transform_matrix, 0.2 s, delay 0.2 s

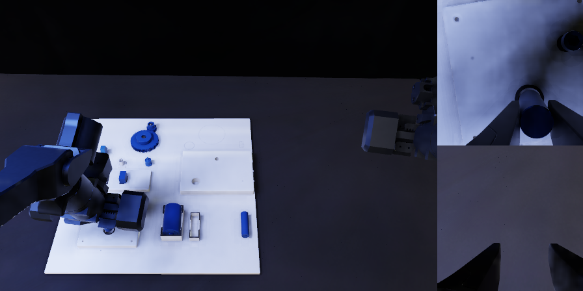R 332 -301 212, 69 -11 -71, -16 -99 0, 27. L 262 223 62, 29 -3 -96, -10 -99 0, 13. Camera -117 2 705, 65 2 -76, 2 -100 0
right matrix: 0.704 -0.160 0.692 0.332 -0.113 -0.987 -0.113 -0.301 0.702 0.002 -0.713 0.212; gripper: 0.027
left matrix: 0.952 -0.104 0.286 0.262 -0.099 -0.995 -0.032 0.223 0.288 0.002 -0.958 0.062; gripper: 0.013

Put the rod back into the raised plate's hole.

right matrix: 0.703 -0.159 0.693 0.331 -0.113 -0.987 -0.113 -0.301 0.702 0.001 -0.712 0.212; gripper: 0.028
left matrix: 0.939 -0.253 0.233 0.306 -0.246 -0.967 -0.061 0.160 0.241 0.000 -0.971 0.089; gripper: 0.000
